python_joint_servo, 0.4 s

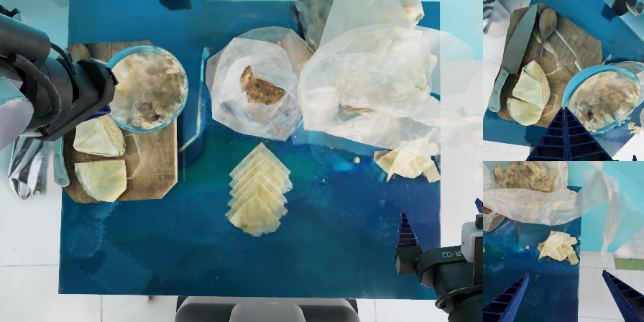R joints 37 -27 6 -141 -15 42 -83, 272 -256 86, 76 11 -64, 14 -99 -1, 103. L joints -55 62 -42 -97 79 84 14, 406 209 148, 9 -15 -98, 53 -83 17, 3. Camera 305 -2 870, 4 4 -100, 1 -100 -4
right.servo_j([0.653, -0.469, 0.107, -2.469, -0.259, 0.738, -1.447])
right.gripper.move(0.103)
left.servo_j([-0.962, 1.075, -0.739, -1.689, 1.376, 1.473, 0.249])
left.gripper.move(0.003)

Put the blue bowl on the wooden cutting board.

left.servo_j([-0.939, 1.080, -0.699, -1.558, 1.375, 1.450, 0.321])
left.gripper.move(0.000)
